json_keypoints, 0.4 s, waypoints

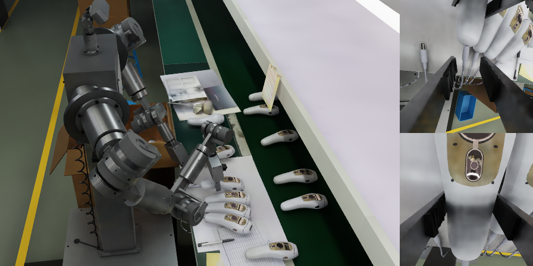R 388 -95 58, 14 1 -99, 9 -100 0, 50. L 280 -85 99, 42 -39 -82, 17 -86 49, 29. Camera 103 -1553 1337, 12 82 -56, 99 -14 0
{"right": {"points": [370.9, -96.3, 176.3, 385.0, -60.1, 57.4, 391.2, -130.3, 57.7]}, "left": {"points": [230.0, -38.9, 197.3, 284.6, -106.1, 110.6, 276.3, -64.3, 86.8]}}

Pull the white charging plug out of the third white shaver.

{"right": {"points": [371.1, -96.4, 176.4, 386.8, -80.6, 57.5, 389.4, -109.8, 57.6]}, "left": {"points": [248.0, -51.3, 163.3, 300.4, -118.3, 75.3, 293.7, -77.0, 52.7]}}
